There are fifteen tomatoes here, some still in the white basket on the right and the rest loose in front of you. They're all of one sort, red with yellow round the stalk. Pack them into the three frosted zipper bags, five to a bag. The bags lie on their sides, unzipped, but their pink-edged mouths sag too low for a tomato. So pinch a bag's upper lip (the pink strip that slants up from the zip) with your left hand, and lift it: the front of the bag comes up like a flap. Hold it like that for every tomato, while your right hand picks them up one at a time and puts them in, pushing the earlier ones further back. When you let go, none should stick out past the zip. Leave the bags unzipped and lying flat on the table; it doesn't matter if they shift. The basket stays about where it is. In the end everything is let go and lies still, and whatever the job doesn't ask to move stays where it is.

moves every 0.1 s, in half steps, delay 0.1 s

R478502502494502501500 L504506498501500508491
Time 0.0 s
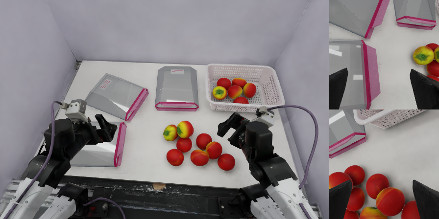C555 R556668342502547588586543474091 L438658343529539587593466485091

R457504507486504500500 L509512495500498516491
R433504510478506500500 L513518492501496524477
R423492517478514500500 L511524493500494532483
R430478522482522502500 L502524496502488536487
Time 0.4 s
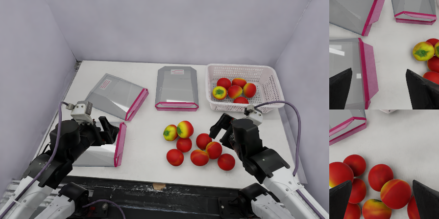C555 R547672342499558582588539474091 L442659341530541586594471481073

R432476522484526502500 L494524499504484538486
R434480522482526502500 L492522499505484540486
R430480520482526502500 L490518499507482540490
R455482515488522501500 L484512504506482532500
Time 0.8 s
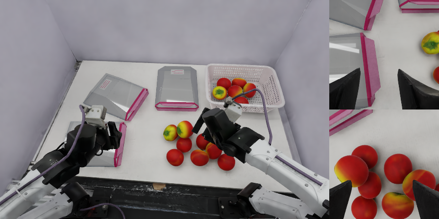C555 R533674345503569572588533465091 L446664339523546586597487481054

R453486511486520500500 L486508502507484529491
R451488508484520500500 L488504501510484531491
R431486512482518498500 L496504498510484533493
R429490512480516498500 L506510495508486539500
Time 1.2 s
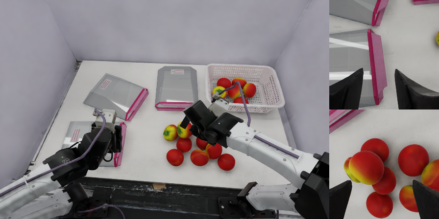C555 R523674347507577564585529456091 L447668338513549586599503483046

R440494507480516498500 L506510495509482543500
R468490500488512497500 L508502497513482545500
R487488493492508499500 L510500497515480547500
R501488488496506498500 L507500495516480549500
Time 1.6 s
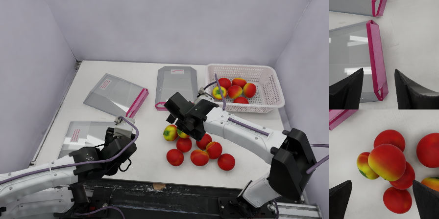C555 R513675350511582556583524449091 L451676336500552585594528483046

R503486492 L507498495518480548500
R500484496 L509498495518482548500
R498484498 L507500493518484548500
R496486498 L503500494518486550500
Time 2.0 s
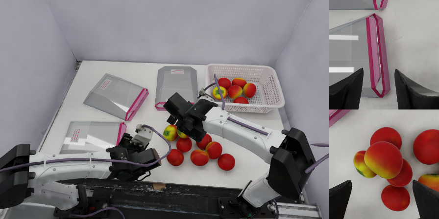C555 R514674349512583555582523447091 L456681334483549586584553487046

R498490498 L501500492518490550500
L489500495518492548500
L482496498517494542500
R504500502 L478490502516496534500
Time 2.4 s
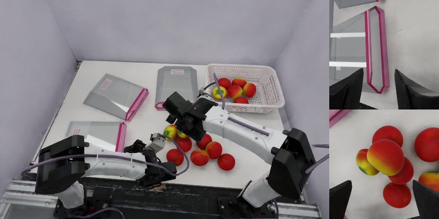C555 R513673348512583554582523447091 L458688332468541585570571492046

R502500504 L485482506515498526500
R502500504 L489478507512502521500
R502500504 L491478507512504517500
L491480507510504515500
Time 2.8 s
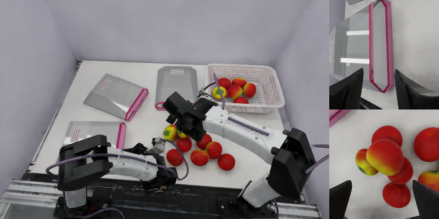C555 R513673348512583554582523447091 L455691331461535585561579495046

L489484507510504517500
L487488508508504519500
L489484507508504517500
L491480507508504513500
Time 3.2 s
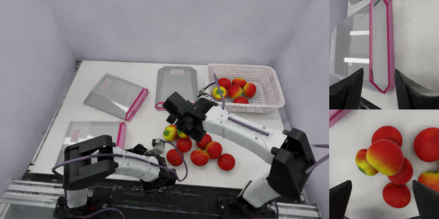C555 R513673348512583554582523447091 L454692331459533585558581496046

L493476507509506511500
L493474509509506511500
L493474509507506511500
L493476507507506511500
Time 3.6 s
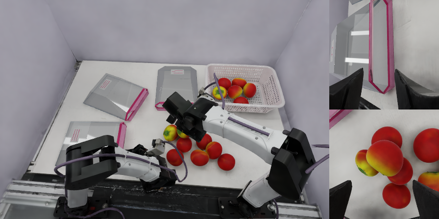C555 R514673348512583555582523447091 L454692331459532585558582497046

L493478505505504511500
L494482503505502509500
L496490502503502506500
L500496500
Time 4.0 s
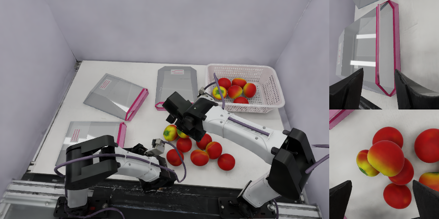C555 R513673349512583555581524447091 L453690332459528587554584498046

hold
hold
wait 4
R502512502
R503522506
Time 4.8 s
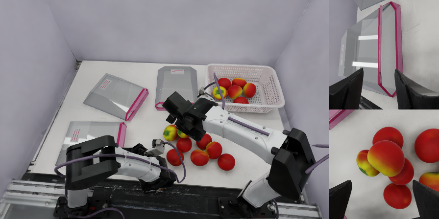C555 R513673349512583555581524447091 L453689332459527587553585498046

R504542516 L493510507498498498495
R502556522 L482516516498498498495
R503566530 L471524527500498498490
R500572534 L460526535500500498493
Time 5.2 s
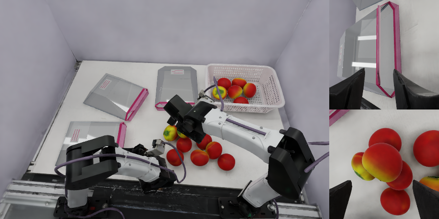C555 R515679349513582555582522447091 L452691332459528587552585497041

R493562531 L470516536503500494490
R491548529501498506500 L484508534505502491495
R489536523501496506500 L503502526507504491493
R488530519501496506500 L504498520505504493500
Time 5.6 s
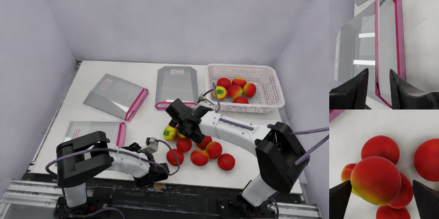C555 R516688353515582555582521447091 L446694336458529586551586496031

R489526513499496506500 L504494514505502493493
R489524507496498504500 L501490510505502493495
R491520505496498504491 L497490508507500495489
R490516503494498505491 L495490507506500495492
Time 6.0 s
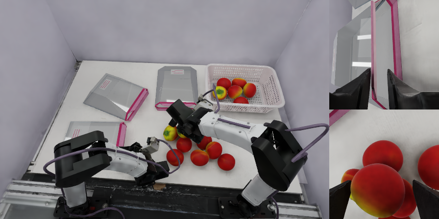C555 R516690355514581557582523448091 L447695337459530586552585495024

R492514501494498505460 L497490506506498495478
R494512499494498505460 L498492504504498498483
R494510499494498505462 L500496504504500498490
R494510497494498503467
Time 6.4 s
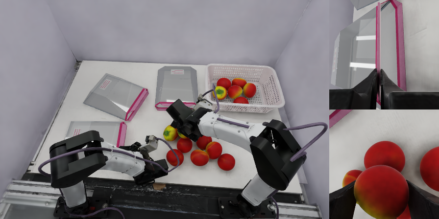C555 R516690356513581557582524448069 L446694338460528587554584498004

R496508496494498503468 L502490500499500494500
R496506496496498502468 L502480500498500486500
R498490496 L504460500499500472497
R498476496 L504444498498502462497
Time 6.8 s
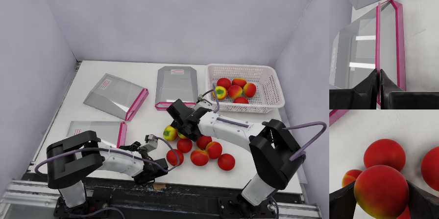C555 R515691356512582556582524448068 L447693338461530587558581498004

R498450496 L504436500497502454497
R498426498 L504436500496502450497
R496412500 L500440500496502450497
R496410500 L502444500496502448497
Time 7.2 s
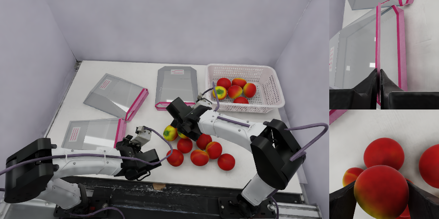C555 R515688356513583555582522448068 L446682338469538587575566498004

R500432496 L500448500496502446497
R503452494 L498450502495502442497
R502466496 L496452502495502440497
R500468498 L496454502495502438497
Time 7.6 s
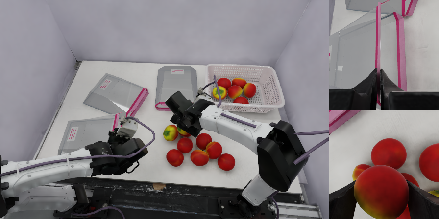C555 R515682356513583555582522448068 L444673338478544587587549498004

R496468500 L496458500495504436497
R496466502503500506490 L498460500495504434497
R494468503505500506490 L498460502494506432497
R496476502 L500458502494508432497
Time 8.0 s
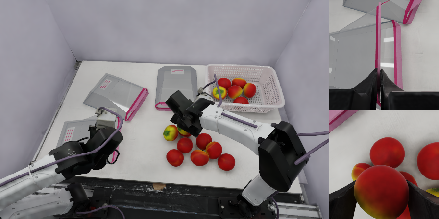C555 R515680355513583554582522448068 L436663338488548587597523501004

R498488500 L502458502495510436497
L510460503495514442497
R500504500 L518462502496518448497
R498504500 L526462501497520456497
